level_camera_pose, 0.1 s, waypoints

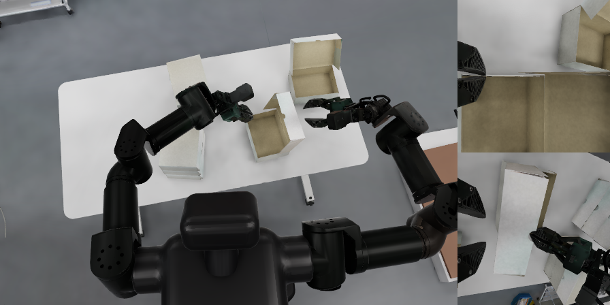R 252 1113 485, -63 72 29, -20 -51 84, 35. L 65 1256 539, 57 81 15, 25 0 -97, 2. Camera 1320, -1 95 30, 100 1 0
R563778371437572529480449584035 L516814385557581515525500403002

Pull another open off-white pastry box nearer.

R563778371437572529480449584034 L517817384557581515525500403000
